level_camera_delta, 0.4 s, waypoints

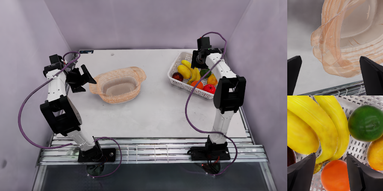R 320 815 681, 14 82 56, 98 -5 -17, 44. L -329 777 528, 35 82 45, 83 -50 25, 84. Camera 949, -2 86 51, 100 2 0

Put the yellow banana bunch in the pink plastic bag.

R498554493497510501499 L515535510498500500500
